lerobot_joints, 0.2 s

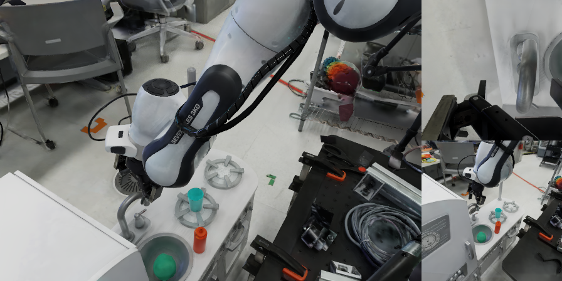R joints -3 66 13 -89 -11 170 -75, 710 134 163, 26 18 -95, -97 8 -24, 76. Camera 264 426 808, 41 -60 -68, -82 -57 0
{"j1.pos": -3.3, "j2.pos": 66.3, "j3.pos": 12.6, "j4.pos": -89.1, "j5.pos": -11.4, "j6.pos": 170.1, "j7.pos": -75.1, "grip.pos": 86}

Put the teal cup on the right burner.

{"j1.pos": 1.4, "j2.pos": 57.5, "j3.pos": 4.8, "j4.pos": -100.4, "j5.pos": -7.1, "j6.pos": 170.2, "j7.pos": -60.2, "grip.pos": 86}
